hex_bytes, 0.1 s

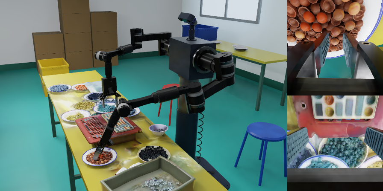R -234 755 1854, 0 100 1, -89 0 -45, 83. L -262 854 1368, -44 90 1, -2 0 -100, 23. Camera 899, 0 34 94, 100 0 0

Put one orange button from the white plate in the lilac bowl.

8008008008008008000008077FD813800800800BCC
